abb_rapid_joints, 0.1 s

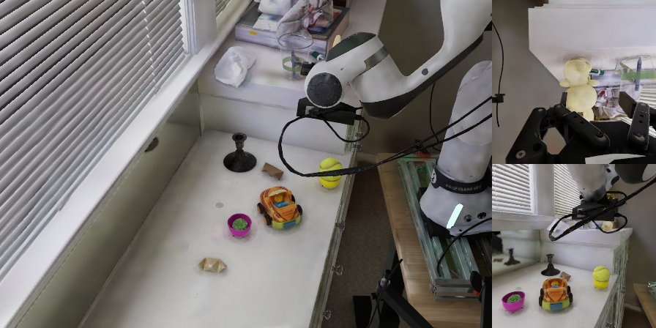R joints -23 -27 30 -156 -55 103 133, 315 -189 283, -15 -91 -38, 98 -18 4, 80. Camera 477 1007 959, 4 -77 -64, -100 -5 0
MoveAbsJ [-23.0,-27.2,29.7,-156.1,-55.1,102.9,132.9], vmax, fine, tool0;
g_MoveTo 79.6;

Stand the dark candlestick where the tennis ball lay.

MoveAbsJ [-19.6,-26.1,29.2,-154.5,-52.4,106.7,127.9], vmax, fine, tool0;
g_MoveTo 70.0;
